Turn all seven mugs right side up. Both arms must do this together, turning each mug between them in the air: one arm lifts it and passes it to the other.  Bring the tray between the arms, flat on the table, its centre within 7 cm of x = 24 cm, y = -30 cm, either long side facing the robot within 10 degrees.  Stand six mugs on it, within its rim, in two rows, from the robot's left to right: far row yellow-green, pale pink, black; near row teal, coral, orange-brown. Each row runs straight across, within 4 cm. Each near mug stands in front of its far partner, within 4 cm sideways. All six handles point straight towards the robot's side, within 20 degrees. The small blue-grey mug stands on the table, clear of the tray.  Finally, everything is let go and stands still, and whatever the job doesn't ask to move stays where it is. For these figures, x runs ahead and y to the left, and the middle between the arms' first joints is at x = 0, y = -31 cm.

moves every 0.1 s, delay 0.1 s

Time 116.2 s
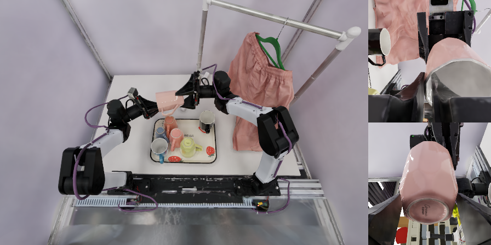C561 R492635358400498501498600500078 L476650356585502553496401510007

R499502502492501498500 L500498499507501502495
R499503503488502497500 L500497499511501504495
R499503503488502497500 L501497499511501504495
R499503503488502497500 L501497499511501504495
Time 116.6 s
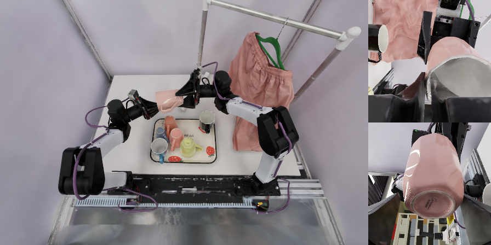C561 R492635358400496500496600507083 L476651356584503553494402516006

R508503505489502497500 L500497499510501504495
R517502507492501498500 L500497500508501503495
R531501509495501499500 L500497500506501501495
R543501511497501499500 L500497499504501500495
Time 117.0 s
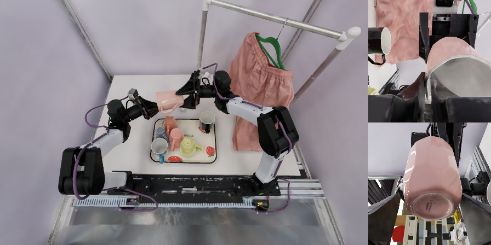C561 R493635359400498501498600499083 L476651356585503553497401510006

R543501507 L500498500
R527506499499499497500 L497499500499499502495
R511512491499498494500 L495500501497498504495
R498520489499500488500 L489501503494496509495
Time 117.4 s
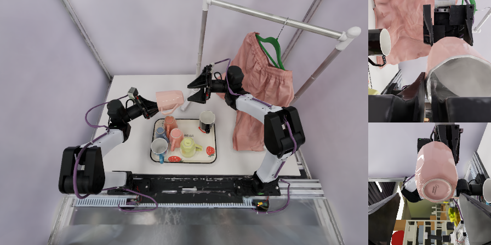C561 R505632365400497506497600501083 L476651356585502552498400506006

R493523489501502484500 L485498504493495512495
R489524491504505479500 L479493507493493516495
R487524493508508476500 L476494508492492518495
R488527495509510474500 L473501507488491520495
